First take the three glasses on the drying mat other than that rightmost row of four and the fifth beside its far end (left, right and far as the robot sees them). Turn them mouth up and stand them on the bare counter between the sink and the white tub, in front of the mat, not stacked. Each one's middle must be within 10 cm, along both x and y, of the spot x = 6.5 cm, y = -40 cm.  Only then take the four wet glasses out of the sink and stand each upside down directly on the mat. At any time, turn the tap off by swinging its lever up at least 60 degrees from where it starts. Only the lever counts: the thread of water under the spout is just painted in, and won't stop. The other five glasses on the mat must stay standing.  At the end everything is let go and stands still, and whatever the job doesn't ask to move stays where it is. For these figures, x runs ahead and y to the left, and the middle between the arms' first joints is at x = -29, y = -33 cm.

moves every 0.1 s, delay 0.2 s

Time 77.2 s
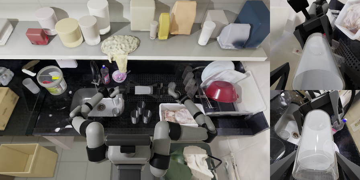C558 R519756401404523518501441580058e593723314 L506754401600499499500589455081e409737338

R501500500 L494502500
R502500499 L488502500499500499500
R506500500500500498490 L476506499498500501500
R509500501501499496490 L467510501497499503500
R514503504502499490490 L461523499495498510500
R518503509503499485490 L461531498494498516500
R520505515504498479490 L465540496494499522500
R519508518504498475490 L467543497495498525500
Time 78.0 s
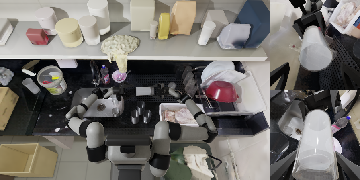C558 R522758401407534516492441580058e592722315 L491761399600510499491586449081e405733335

R517510520504498474490 L470545496495498527500
R515509519504497474490 L469547494495498528500
R516509520504497474490 L472545493495499528500
R516509520504497474490 L472543494495500528500
R515508521505497475490 L473537495496500527500
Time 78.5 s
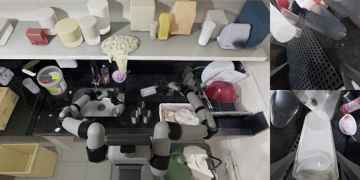C558 R532767409431571514461448576058e591718319 L476785397585553500458568440081e400724332

R515508521505498475490 L474533496496500527500
R515509520504498474490 L476528497496501528500
R515510519503497474490 L477523498496501528500
R515510519503497474490 L480519499496502527500
R515510519504498474490 L483519499496502526500
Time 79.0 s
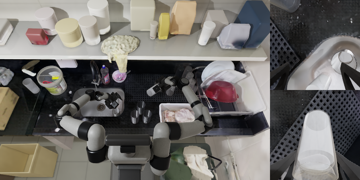C558 R540774418470594516437467571058e586718326 L462802395550586494432535435081e400718333

R514510519504498475490 L486521499496502523500
R514511518503498476490 L487522498497502520500
R512512515502498480490 L492520498498502514500
R509511513502499485490 L494519498498501510500
R505508509502499491490 L498514499499500505500
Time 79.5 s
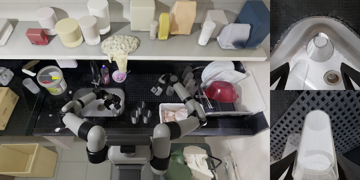C558 R548782425510597520426494566058e581720333 L455812394516598487423504436081e404717336

R504505505502500495490 L500511498
R503501503e498495502 L500508497
R502500502e498494502 L499504499
R501496503 L500502500
R502493506 L500502500
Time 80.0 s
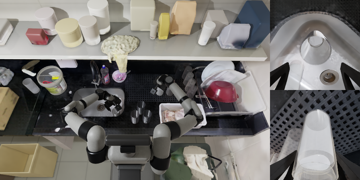C558 R549787426519596521424501565058e578721335 L455816394512598486423500436081e406719338

R502494505
R502495504
R501496503
R501496503
R500498501
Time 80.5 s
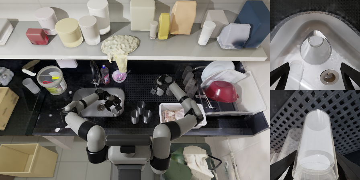C558 R550785427519596522425500566058e578721335 L455816394511598487423500436081e406719338

hold
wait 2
R499502500 L501503498500501500500
R500503500 L502505497500502500500
R500506500 L503511495500503500500
R500509499 L504515495
